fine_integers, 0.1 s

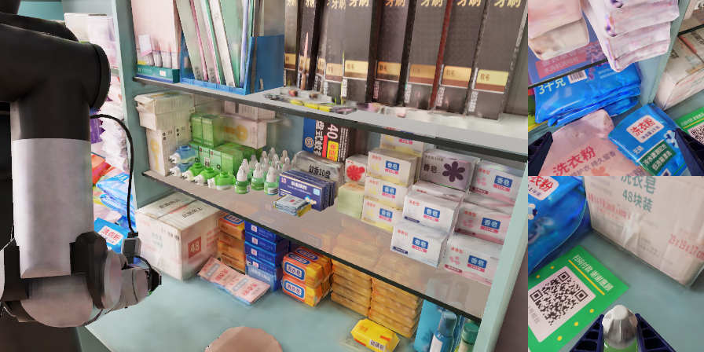R 235 31 80, 59 64 -49, 74 -67 0, 26. L 242 414 381, 75 -31 -59, -38 -92 0, 103. Camera -227 -765 749, 71 59 -39, 64 -77 1
23477,3069,8014,-22042,-9714,-12883,2599,24242,41377,38124,26002,-5176,13249,10340

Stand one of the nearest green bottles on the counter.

23510,2879,5468,-22089,-9759,-12845,1526,24242,41377,38124,26002,-5176,13249,10340
